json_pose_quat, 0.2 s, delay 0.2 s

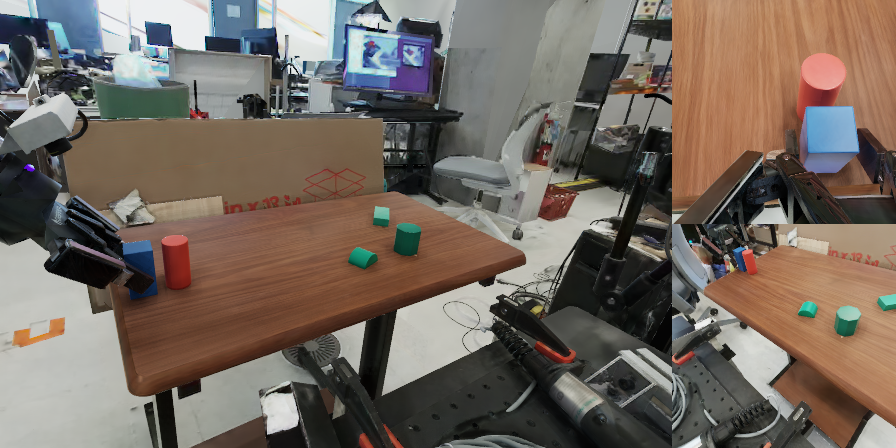R 554 298 30, -1 -71 -71, -100 1 1, 47. Camera 115 314 275, 77 -49 -40, -51 -86 8
{"arm": {"position": [0.554, 0.298, 0.030], "rotation": [0.275, 0.651, -0.656, 0.267], "gripper": 0.047}}

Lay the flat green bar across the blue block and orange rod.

{"arm": {"position": [0.557, 0.301, 0.036], "rotation": [0.271, 0.653, -0.654, 0.267], "gripper": 0.065}}
